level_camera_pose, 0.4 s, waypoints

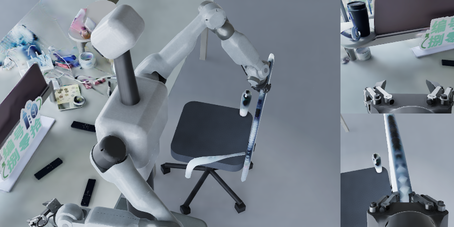R 459 1563 1691, 24 85 46, 90 -2 -44, 18. L -536 1582 1010, -67 58 46, 56 0 83, 89. Camera 1811, 0 71 70, 100 0 0
R615891673524585546590498456018 L366895503433558546556500583089

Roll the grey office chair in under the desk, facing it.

R609891690522584549592500460000
